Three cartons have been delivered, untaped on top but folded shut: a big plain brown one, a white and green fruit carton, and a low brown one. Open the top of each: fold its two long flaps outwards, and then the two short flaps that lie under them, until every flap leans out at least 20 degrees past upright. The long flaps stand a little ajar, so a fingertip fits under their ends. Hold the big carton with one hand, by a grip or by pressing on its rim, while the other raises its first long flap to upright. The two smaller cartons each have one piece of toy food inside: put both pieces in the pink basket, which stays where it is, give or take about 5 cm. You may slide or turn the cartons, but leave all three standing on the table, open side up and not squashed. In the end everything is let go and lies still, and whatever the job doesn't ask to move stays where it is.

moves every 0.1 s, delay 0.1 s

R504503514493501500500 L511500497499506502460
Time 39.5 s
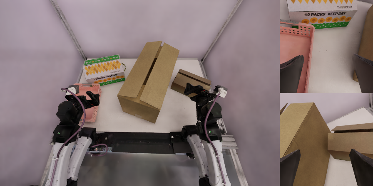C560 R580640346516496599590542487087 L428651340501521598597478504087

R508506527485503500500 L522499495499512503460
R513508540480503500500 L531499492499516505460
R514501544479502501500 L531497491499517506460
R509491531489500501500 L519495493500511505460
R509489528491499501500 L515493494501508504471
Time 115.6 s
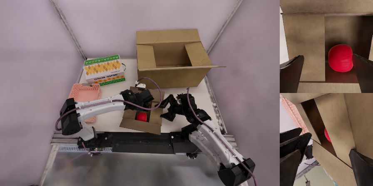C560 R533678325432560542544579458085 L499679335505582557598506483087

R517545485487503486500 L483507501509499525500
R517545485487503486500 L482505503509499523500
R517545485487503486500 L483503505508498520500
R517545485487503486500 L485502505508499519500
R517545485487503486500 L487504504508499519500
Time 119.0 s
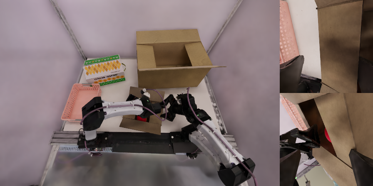C560 R533678325432560542544579458085 L485683335463564567578561485087

R517545485487503486500 L460456505497498500500
R517545485487503486500 L451459505496498501500
R517545485487503486500 L460472503496499502500
R517545485487503486500 L457486502495500502500
R517545485487503486500 L455498501495500503500
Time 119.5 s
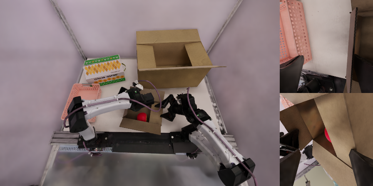C560 R533678325432560542544579458085 L475668339464566566581557487087

R517545485487503486500 L461504500495500503500
R517545485487503486500 L466508502496500501500
R517545485487503486500 L472514502496501500500
R511532491490503489500 L474521502496501499500
R506518497494502492500 L478522502497500498500
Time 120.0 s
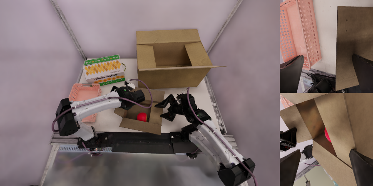C560 R533678325432560542544579458085 L462670340460566563579560487087

R504514499495502494500 L486517501497501497500
R502504502499502497500 L497503500497501495500
R499492506504502502500 L505489499496502493500
R506481506506501502500 L506489498491500486500
R514470505507501502500 L505492498488499479500
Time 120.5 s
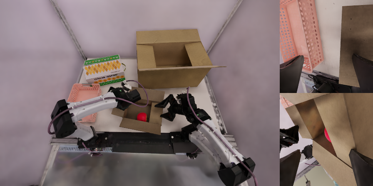C560 R533678325433561542544579457085 L458673341460568562579560486087

R513471505507499495500 L500499495484498476500
R507472501507495489500 L500504494482500473500
R496481498506489482500 L505506493481502472500
R493492500504490476500 L510508495482502470500
R494496504505492473500 L513509495483503469500
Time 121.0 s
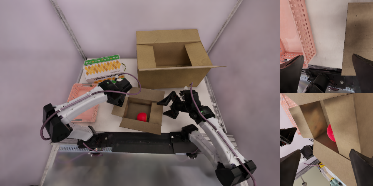C560 R535672326437565542552576461086 L454671340473584546591538485087

R495496508507494472500 L516510495484504468500
R497494511509496472500 L519512495484504468500
R497493512509496472500 L521515495484504468500
R497494513510496472500 L532522494484504468500
R496494513510496473500 L541528494484504468500
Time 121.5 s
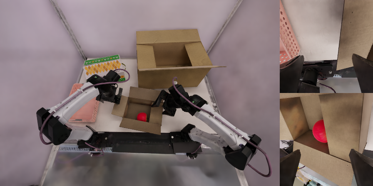C560 R530673325456583534579554472086 L454675340497596527599507486087

R496495512511496473500 L549531495486504473500
R496495512511496473500 L551533497488503477500
R495494513512496473500 L543532499493502482500
R494494513512496473500 L534532500497501485500
R495495514512496472500 L524530500499502488500
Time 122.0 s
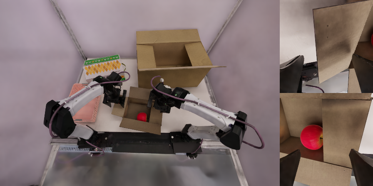C560 R525676327481592534595526484086 L464687338515598512598487487087

R495495513512496472500 L518529502501501490500
R497495514512496473500 L510528503501502492500
R498496514512496473500 L504530504501502493500
R501496514512495472500 L504530504500502494500
R503496514513495472500 L505529503499503496500
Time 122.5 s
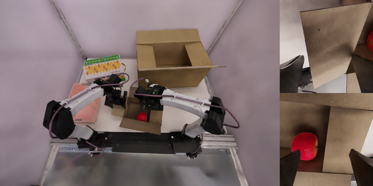C560 R520680330508592539600494494086 L466689338522597512597480488086

R507497511512494472500 L505528503500503498500
R511497508511494474500 L505527503
R513494507510495478500 L505527503
R513491506510496482500 L505527503
R511489506510496484500 L505527503
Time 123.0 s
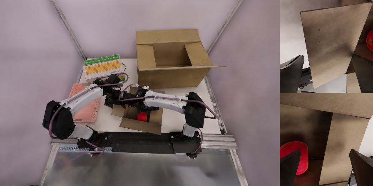C560 R520685331531584544594465501086 L466690338523597511597478488086

R510489505509496485500 L505527503
R508491504509496485500 L505527503
R507490504508497487500 L505527503
R505488505508497491500 L505527503
R503485506508498495500 L505527503
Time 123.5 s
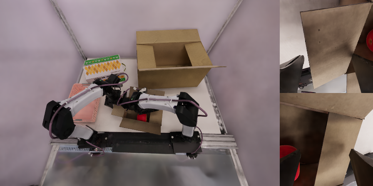C560 R523688330542578546587450505086 L466690338523597511597478488086

R502483506508498497500 L505527503
R501483506508499498500 L505527503
R501483506508499498500 L505527503
R501485505507499498500 L505527503
R502490504506499498500 L505527503
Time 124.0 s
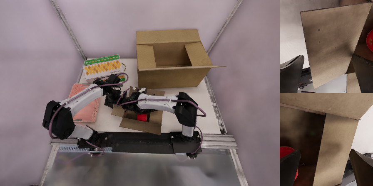C560 R523686331544575549585448504086 L466690338523597511597478488086

R502494503503499499500 L505527503
R501497502 L505527503
L505527503
L505527503
L505527503
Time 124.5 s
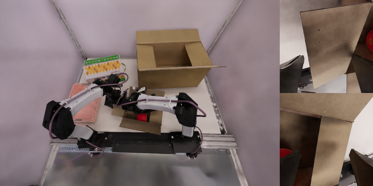C560 R523684332545572553584446502086 L466690338523597511597478488086

R505504498500500499500 L505527503
R510508496499500496500 L505527503
R517509495499500494500 L505527503
R523509494499500493500 L505527503
R526507493500500493500 L505527503
R525503494501500495500 L505527503
R520494495501500497500 L505527503
R516488496 L505527503
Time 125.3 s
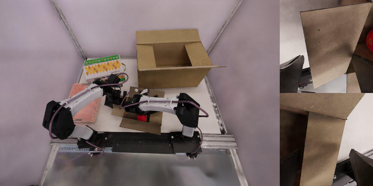C560 R530685330549569553580441503086 L466690338523597511597478488086

R514480496500499499500 L505527503
R517475496 L505527503
R525468495498497499500 L505527503
R533462494498496498500 L505527503
R543464492497495498500 L505527503
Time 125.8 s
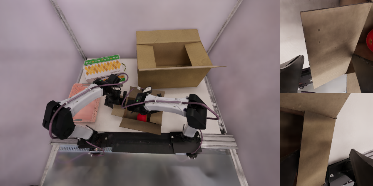C560 R532678330544571555584447502086 L466690338523597511597478488086

R552470490496495496500 L505527503
R544486493496496494500 L505527503
R546498492496497492500 L505527503
R546506492496498491500 L505527503
R538509493496499491500 L505527503
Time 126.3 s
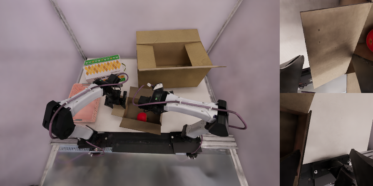C560 R545667327538573558587451505086 L466690338523597511597478488086

R534512494497500493500 L505527503
R530517495497500493500 L505527503
R527523496498500493500 L505527503
R520524498499501496500 L505527503
R507505503 L510525503
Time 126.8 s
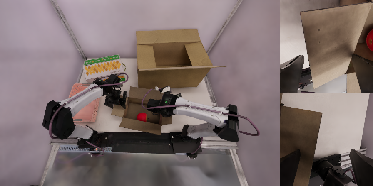C560 R557670324541571557585447505086 L466690338523597511597478488086

R499488507500500498500 L515522503
R501473515502500498500 L515517503
R505463521504500498500 L515512503501502498500
R512463524505500496500 L515507503500502497500
R516462524505499495500 L515503504501501496500
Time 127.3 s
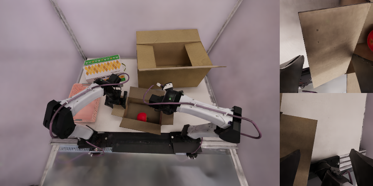C560 R557664328540570559586449502086 L466689338521597511597480487086

R516461524505498495500 L516497506501502495500
R516459524505498495500 L516491508502502494500
R513468520504498495500 L514488508503501493500
R512469520504498494500 L510485507503501493500
R511468521504498494500 L506484504502501494500
